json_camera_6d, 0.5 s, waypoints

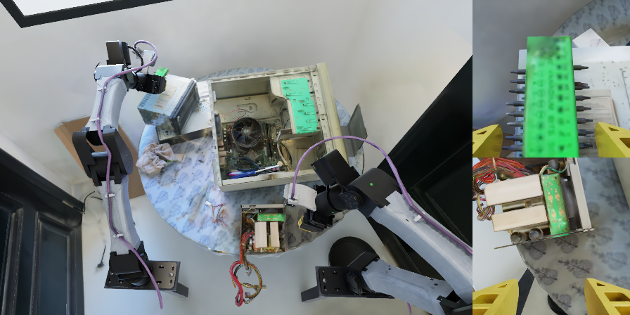R 180 151 716, -38 41 83, 20 -83 51, 45. L -297 -271 950, 25 -22 94, 94 27 -18, 62. Camera 861, -1 -52 -85
{"right": {"position": [0.180, 0.151, 0.716], "rotation": [-0.901, -0.364, -0.235, 0.203, -0.835, 0.512], "gripper": 0.045}, "left": {"position": [-0.297, -0.271, 0.950], "rotation": [0.218, -0.937, -0.271, 0.944, 0.273, -0.183], "gripper": 0.062}}

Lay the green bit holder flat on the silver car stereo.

{"right": {"position": [0.147, 0.164, 0.757], "rotation": [-0.909, -0.266, -0.321, 0.066, -0.852, 0.519], "gripper": 0.044}, "left": {"position": [-0.293, -0.261, 0.979], "rotation": [0.208, -0.948, -0.241, 0.950, 0.255, -0.183], "gripper": 0.056}}
